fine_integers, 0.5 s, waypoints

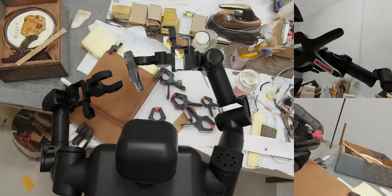R 476 64 262, 3 97 -24, 35 -23 -91, 22. L 397 118 269, 29 -89 34, 2 -35 -94, 94. Camera -37 5 1167, 36 0 -93, 4 -100 1
47566,6427,26236,-17909,-3098,-2803,2241,39732,11792,26861,-3423,16700,-24172,9440

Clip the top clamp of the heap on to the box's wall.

47316,7819,26036,-17877,-3093,-2864,0,39773,11968,27108,-3322,16640,-24183,9440
